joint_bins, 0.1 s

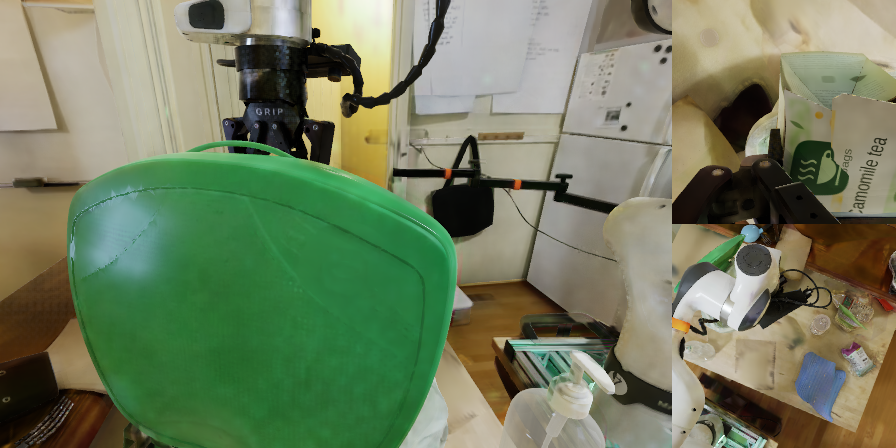R joints 10 -1 -9 -99 0 99 -61, 563 4 351, 2 0 -100, -88 48 -2, 60. Camera 492 387 465, 0 -94 -35, -100 0 -1

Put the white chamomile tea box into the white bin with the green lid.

131 125 131 122 128 132 127 172
